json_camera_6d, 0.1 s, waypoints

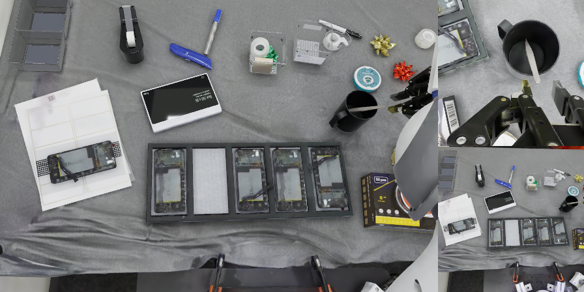R 421 -102 869, -48 15 86, 35 -87 35, 31. Camera 899, 7 -35 -93
{"arm": {"position": [0.421, -0.102, 0.869], "rotation": [-0.801, -0.470, -0.370, 0.350, -0.870, 0.347], "gripper": 0.031}}

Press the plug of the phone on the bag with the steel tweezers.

{"arm": {"position": [0.414, -0.102, 0.879], "rotation": [-0.819, -0.422, -0.388, 0.292, -0.890, 0.351], "gripper": 0.033}}
